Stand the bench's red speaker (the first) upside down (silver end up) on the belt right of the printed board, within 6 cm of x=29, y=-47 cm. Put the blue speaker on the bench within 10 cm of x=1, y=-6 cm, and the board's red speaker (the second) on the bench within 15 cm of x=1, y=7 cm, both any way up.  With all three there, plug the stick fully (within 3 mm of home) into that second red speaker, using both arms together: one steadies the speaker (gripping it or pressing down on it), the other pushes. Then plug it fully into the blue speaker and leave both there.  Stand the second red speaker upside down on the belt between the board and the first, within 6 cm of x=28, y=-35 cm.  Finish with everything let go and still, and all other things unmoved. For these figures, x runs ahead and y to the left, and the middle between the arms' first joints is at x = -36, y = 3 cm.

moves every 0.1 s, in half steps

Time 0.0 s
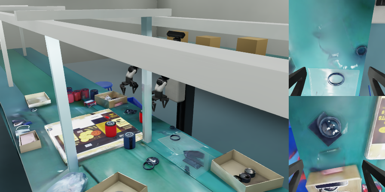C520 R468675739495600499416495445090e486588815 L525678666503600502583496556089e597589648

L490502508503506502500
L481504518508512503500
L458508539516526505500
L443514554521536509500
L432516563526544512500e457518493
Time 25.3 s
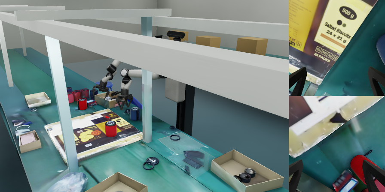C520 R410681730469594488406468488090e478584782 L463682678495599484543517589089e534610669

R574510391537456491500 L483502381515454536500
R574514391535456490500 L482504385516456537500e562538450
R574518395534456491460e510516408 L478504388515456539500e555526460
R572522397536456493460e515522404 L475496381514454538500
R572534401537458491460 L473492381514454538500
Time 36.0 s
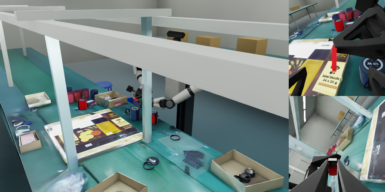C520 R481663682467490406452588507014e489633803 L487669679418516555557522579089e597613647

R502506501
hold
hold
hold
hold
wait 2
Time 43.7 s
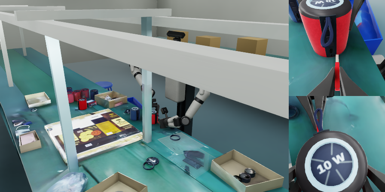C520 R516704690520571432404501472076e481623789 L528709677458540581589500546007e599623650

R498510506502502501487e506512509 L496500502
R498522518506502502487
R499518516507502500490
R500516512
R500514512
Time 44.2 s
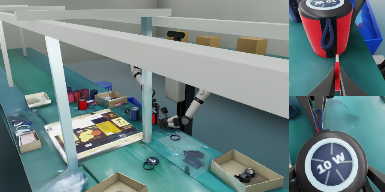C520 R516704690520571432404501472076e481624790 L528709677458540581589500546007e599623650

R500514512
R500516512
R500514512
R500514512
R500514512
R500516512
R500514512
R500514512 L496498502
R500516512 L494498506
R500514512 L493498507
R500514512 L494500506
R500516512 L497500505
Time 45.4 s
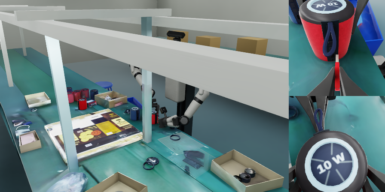C520 R516704690520571432404501472076e481624790 L526709678458540581589500546007e599623650

R500514512 L497500505
R500514512 L496500507
R500514512 L498500503
R500514512 L494500506
R500514512 L500500500
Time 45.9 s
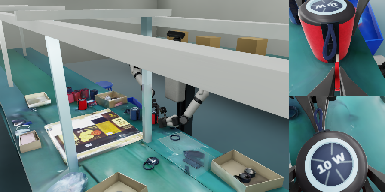C520 R516704690520571432404501472076e481624790 L526709679458541581589500545007e599623650

R500514512
R500514512
R500514512
R500514512 L488496497501498503494
R500514512 L480494494501496506494
R500514512 L474492492501496506494
R500514512 L466490487500494507494
R500514512 L468490486499494504495
R500514512 L469490489501494506495
R500514512 L471492490501494506495
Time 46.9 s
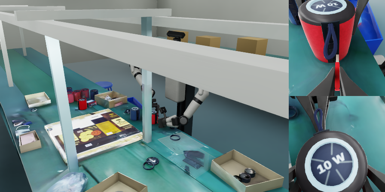C520 R516704690520571432404501472076e481624790 L526709679459540582590501544006e598624650

R500514512 L476494494499494504495
R500514512 L482498498501494503495
R500514512 L488502500
R500514512 L493506500500496500495
R500514512 L494506501
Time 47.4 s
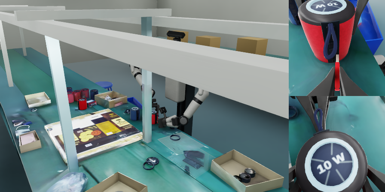C520 R516704690520571432404501472076e481624790 L526710679459540582590501544006e598624650

R500514512 L494506501501498498495
R500514512 L492506502
R500514512 L490506501
R500514512 L486504500500496500495
R500514512 L482502498
R500514512 L479498498499492502495
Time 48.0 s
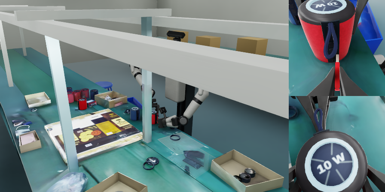C520 R516704690520571432404501472076e481624790 L526710679459540582590501544006e598624650

R500514512 L476496496496490502495
R500514512 L478496497494488501495
R500514512 L477494502494488498494
R500514512 L481496504495490497494
R500514512 L482498505497492501494
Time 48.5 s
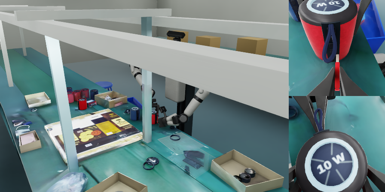C520 R516704690520571432404501472076e481624790 L526709679457545578588501548007e599620650

R500514512 L485500509499494502494
R500514512 L485500512498494499494
R500514512 L487500513
R500514512 L483500511
R500514512 L483498508
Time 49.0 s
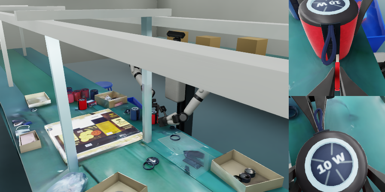C520 R516704690520571432404501472076e481624790 L526709679456547576587501550007e600619649

R500514512 L483498508
R500514512 L482498510
R500514512 L483498508
R500514512 L483498508
R500514512 L482498510
R500514512 L485498509
R500514512 L481496500507502507494
R500514512 L478494490514506512494
R500514512 L470492487512502510494
R501514510 L462488485504494508494
R500514512 L468490486499494504494
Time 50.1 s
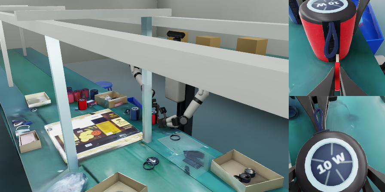C520 R516704690520571432404501472076e481624790 L526710679458541581589500546007e598624650

R500514512 L468490486501492506494
R501514510 L469490489501492506494
R500514512 L474492495501494506494
R500514512 L479496498501496503494
R500514512 L484500502
R500514512 L491504503502496501494
R500514512 L494506506503498499494
R500514512 L495506508
R501514510 L491504506
R500514512 L488504504
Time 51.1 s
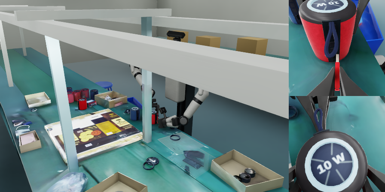C520 R516704690520571432404501472076e481624790 L526710679459540582589501545007e598624650

R500514512 L486504503
R500514512 L482502502500496500494
R500514512 L477498502499492502494
R500514512 L477496499496490502494
R501514510 L476494501494488501494
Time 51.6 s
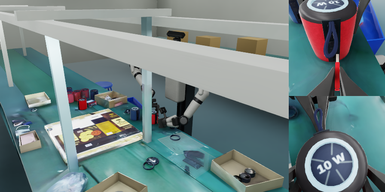C520 R516704690520571432404501472076e481624790 L526710679457542580588501547007e598623650

R501514510 L476494503494488498494
R500514512 L478496507497490498494
R501514510 L481496511498494499494
R500514512 L484498513
R500514512 L485498516499494502494
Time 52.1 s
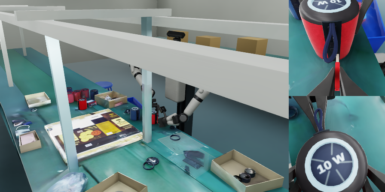C520 R516704690520571432404501472076e481624790 L526710679456546577587500550007e600620649

R500514512 L485498516
R500514512 L484496513
R501514510 L482496512
R501514510 L481496511
R500514512 L482496512
R500514512 L482496512
R501514510 L482496512
R500514512 L482496512
R500514512 L482496512
R501514510 L488498504505500503494
R500514512 L494502498508502503494
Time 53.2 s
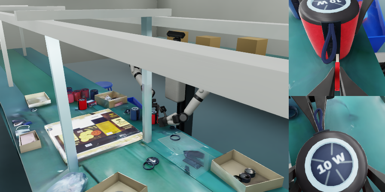C520 R516704690520571432404501472076e481624790 L526710679455546577587501550007e600620649

R500514512 L499504494509504504494
R501514510 L503504492507504504494
R500514512 L507506490506502502494
R501514510 L508504488
R501514510 L510502488
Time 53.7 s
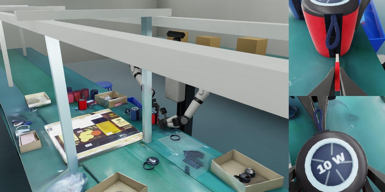C520 R516704690520571432404501472076e481624790 L526711677456542580588500548006e599623650

R501514510 L511496490
R500514512 L513496487
R500514512 L511496490
R501514510 L510498488
R500514512 L510498488
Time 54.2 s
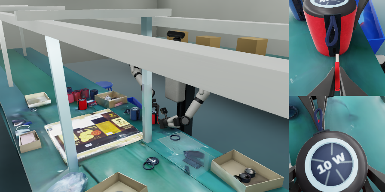C520 R516704690520571432404501472076e481624790 L527710676456541580588500548006e599623650

R500514512 L508496496502502501495
R501514510 L504496501
R501514510 L499496504
R500514512 L501498503
R500514512 L498498503
R500514512 L496498507
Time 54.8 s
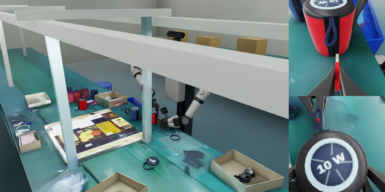C520 R516704690520571432404501472076e481624790 L527709676457540581588501547006e599623650

R501514510 L495498508
R500514512 L497502508
R500514512 L498502506
R500514512 L502502504
R501514510
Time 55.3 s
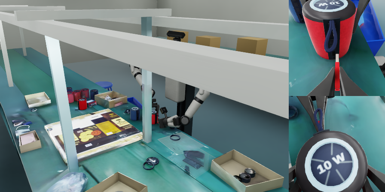C520 R516704690520571432404501472076e481624790 L527709677456540580588500548006e599623650

R500514512
R500514512
R501514510
R500514512
R501514510
R500514512
R500514512 L498498503
R500514512 L494496506
R501514510 L494496506499500502494
R500514512 L493498503
R500514512 L495498504
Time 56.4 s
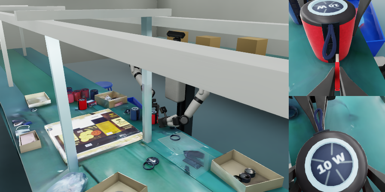C520 R516704690520571432404501472076e481624790 L526709679456540580588500548006e599623650

R501514510 L495498504
R500514512 L500500500
R500514512
R500514512
R500514512
R501514510 L489496495501498503495
R501514510 L479492489499496504495
R500514512 L481492492
R500514512 L474488488501496506495
R501514510 L469488482498496506495
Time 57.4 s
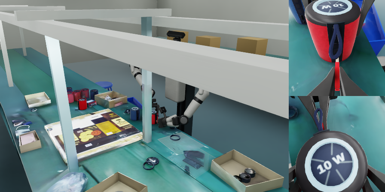C520 R516704690520571432404501472076e481624790 L525709678455541580588501548006e599623650

R501514510 L474488485
R500514512 L476490489499496504495
R500514512 L476490489501496506495
R500514512 L483494493499498504495
R501514510 L489498498501498503495
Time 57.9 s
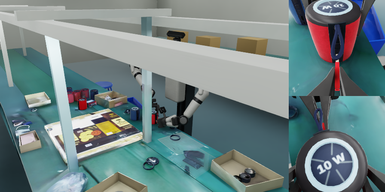C520 R516704690520571432404501472076e481624790 L524709678456540580588501547006e598623650

R501514510 L494500501502498501495
R501514510 L498504506503500499495
R501514510 L502504508
R501514510 L503504509501500498495
R500514512 L503504507
R500514512 L502506501
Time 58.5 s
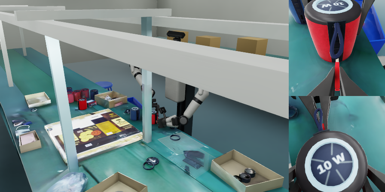C520 R516704690520571432404501472076e481624790 L525710678456540580588501548006e598624650

R501514510 L500504500
R501514510 L496502499
R501514510 L493500500
R501514510 L489496502499498502495
R500514512 L486492500496496502495
R500514512 L486492500496492499495
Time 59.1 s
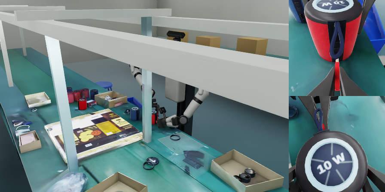C520 R516704690520571432404501472076e481624790 L524710678455542579587501549006e598623650

R501514510 L486490503496492499495
R501514510 L488492507496494499495
R501514510 L495494504
R501514510 L497494505
R500514512 L497494508498500499495
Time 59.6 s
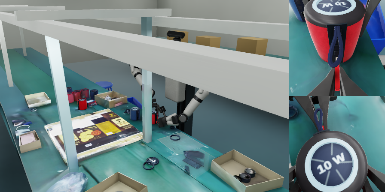C520 R516704690520571432404501472076e481624790 L524710679453545576585501552006e599621650

R500514512 L499496509
R501514510 L500496507
R501514510 L500496507
R501514510 L500498507
R501514510 L500498507
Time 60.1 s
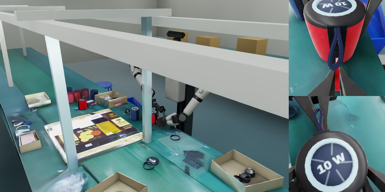C520 R516704690520571432404501472076e481624790 L524710679453546576585501552006e600620649

R501514510 L500498507
R500514512 L500496507
R500514512 L501498506
R501514510 L501498506
R501514510 L499498504
R501514510 L499498504
R501514510 L499498504
R501514510 L499498502495494497494
R501514510 L496494499487486494494
R500514512 L497494501486486493494
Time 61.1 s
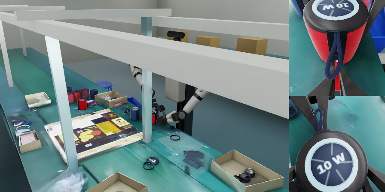C520 R516704690520571432404501472076e481624790 L524709680451551571582501557007e601617649

R500514512 L499494497488490492494
R501514510 L499496497493496496494
R501514510 L496496499
R501514510 L494496501
R501514510 L494496501
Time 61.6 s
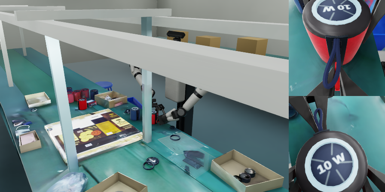C520 R516704690520571432404501472076e481624790 L524709681451556567581500559007e601613649

R501514510 L494496506
R500514512 L492494509
R500514512 L492494509
R501514510 L488492511504500505494
R501514510 L487490513504500505494
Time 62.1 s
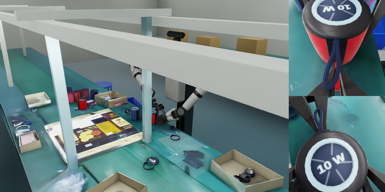C520 R516704690520571432404501472076e481624790 L524709681451557566581500559007e601613649

R501514510 L484488513504500505494
R501514510 L482488512504500505494
R501514510 L484490513504500505494
R500514512 L484490513504502505494
R500514512 L484488513503502507494
R501514510 L482488512503500507494
R501514510 L482488512504500505494
R501514510 L482488512504500505494
R501514510 L484488513504502505494
R498516513 L491494506501500503494
R497518515 L496498499498500499494
R497518515506500502490 L499500497496500495494
R496520517506502502490 L503504492496500495494
R495522518506502502490e507516514 L505504492496500495494
R494522520508502503490e509518515 L508508484494498494494
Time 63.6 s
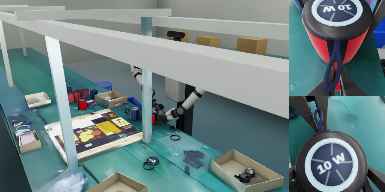C520 R516704690520571432404501473076e482625790 L524709681452559565581500559007e601612648

R493526522509502501490 L511508483494498494494
R489526521508502503490 L512508482493498496494
R487526523508502503490 L511508479493498496494
R487526523508502503490 L512510482494498494494
R487526523508502503490 L514510478494498494494
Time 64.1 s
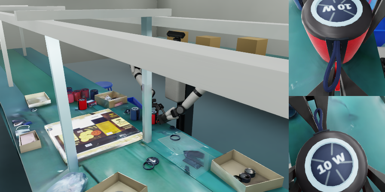C520 R516704690520571432404501473076e482626791 L524709681453560565581500559007e601611648

R487526523508502503490e510516518 L515508477493498493494
R489526521508502503490e511518519 L516508475493498493494
R491528525509502501490 L518508473493498493494
R490526522509502504490 L516508475494498494494
R487526523509502504490 L518508473496498495494
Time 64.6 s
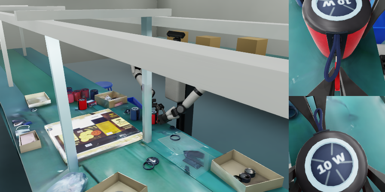C520 R516704690520571432404501472076e483628793 L525709679454563563581500559007e602610648

R490526522508502503490 L515508477
R491524521508502503490e508512513 L514504478
R493522517506502502490e510514514 L516504475500498500494
R496522517507502500490 L516504475
R496518514506500502490 L514506475500498500494
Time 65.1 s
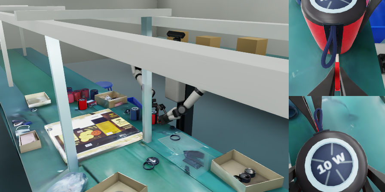C520 R516704690520571432404501473076e484630794 L527709677454562564582500558007e602609648

R495518516506500502490 L507504478
R496518514506500502490 L504504479
R495518516506500502490 L504504483
R495518516506500502490 L503504485
R496518514506500502490 L503504485
R496518514506500502490 L504504483
R495518516506500502490 L503502485
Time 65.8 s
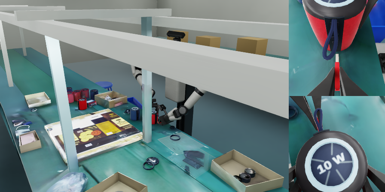C520 R516704690520571432404501473076e484630794 L528709676454562564581500558007e603609648

R495518516506500502490 L501500491
R496518514506500502490
R496518514506500502490
R495518516506500502490
R499510509503500499515 L499496490
R502500504501498498515 L500492481502502501494
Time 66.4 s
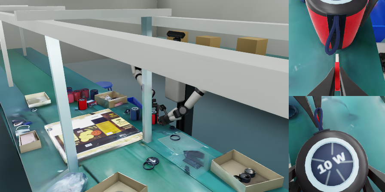C520 R516705691520571433404501473083e484630794 L528709674454562564581500558007e602610648

R502500504501498498513 L475484469507508504494
R502494497 L449478462510512507494
R497486505e503500517 L412476478513514509494
R496476514e502492525 L394478502517518511494
R486454529 L385484525517520511494
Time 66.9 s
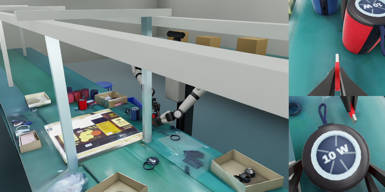C520 R516703694521571433404502472090e485628798 L513705667459553574587498549007e594618648

R475440541499502502500 L389488542517520511494
R456424545499506502500 L408496567518520509494
R444418545499508502500 L427502579518518509494
R425428544497508501500 L458504568513514509494
R412438543496508502500 L484508554508510505494
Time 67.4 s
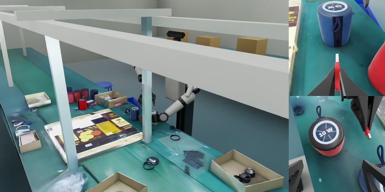C520 R506687706519571433403503476090e484611811 L494703681466539586593500536007e581631652

R396468542497508505500 L500508529503506502494
R399490541498508503500 L503506509
R408522535499508502500 L503504502
R418538530497508501500 L503502502
R445536519497506501500 L502502504
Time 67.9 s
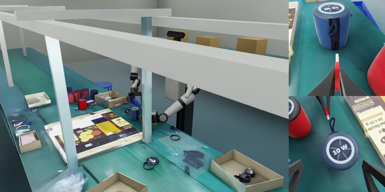C520 R484689714513571431402501482090e486602816 L494704683467538586594500535007e580633653

R473530511 L502502504
R494510498
R494496491
R500490488
R500490488
R499490490
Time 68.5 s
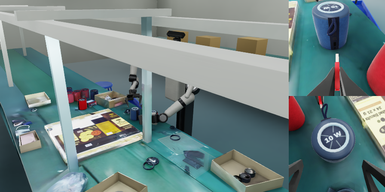C520 R480694717512572432401502484090e486603817 L494704683468539586594500535007e580633653

R499492490
R498494492
R502496494
R501496496
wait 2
R503508492 L498506506497498498494
